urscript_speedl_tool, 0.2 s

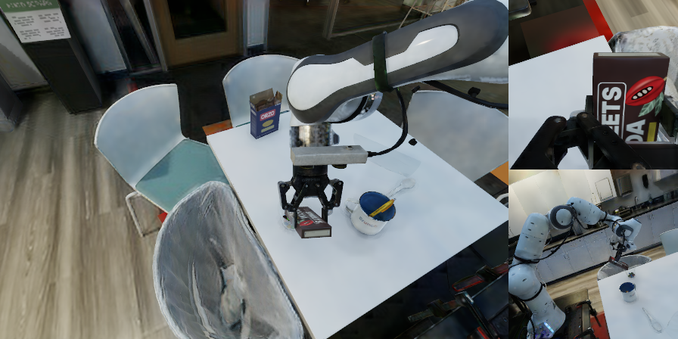R 136 496 271, 5 76 -65, -100 0 -7, 64. Camera 662, 2 76 65, 100 -2 0

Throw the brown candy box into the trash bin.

speedl(in_tool([0.005, -0.001, 0.009, 0.00, -0.11, -0.01]), a=5)
rq_move(187)
